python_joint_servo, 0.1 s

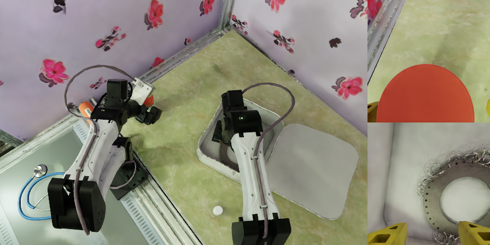R joints 55 148 148 -79 4 21, 315 127 95, 16 12 -98, 56 -83 -1, 45. L joints 45 37 16 -29 21 23, 184 413 77, 66 19 -72, 28 -96 1, 87. Camera 30 2 837, 25 32 -91, 78 -62 0
right.servo_j([0.961, 2.580, 2.591, -1.381, 0.072, 0.369])
right.gripper.move(0.045)
left.servo_j([0.785, 0.649, 0.271, -0.498, 0.359, 0.394])
left.gripper.move(0.087)

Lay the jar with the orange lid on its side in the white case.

right.servo_j([0.961, 2.624, 2.622, -1.414, 0.064, 0.371])
right.gripper.move(0.046)
left.servo_j([0.788, 0.661, 0.272, -0.455, 0.353, 0.381])
left.gripper.move(0.088)
